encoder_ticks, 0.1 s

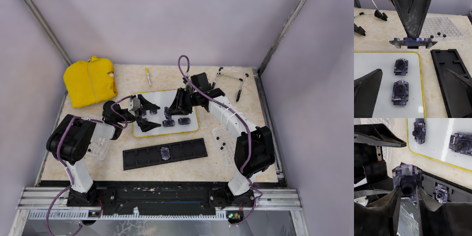R joints 23 101 80 -32 -35 37, 344 -36 180, 23 73 -65, 6 -67 -74, 22. L joints -19 111 43 76 65 -9, 334 25 154, 10 -99 6, -99 -10 4, 87. Camera -82 -48 931, 46 -2 -89, 0 -100 2
2305,3192,2962,1685,1646,2468,22,1837,3308,2538,2912,2792,1941,87

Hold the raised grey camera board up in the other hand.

2306,3192,2961,1681,1650,2465,0,1836,3298,2536,2920,2785,1943,87
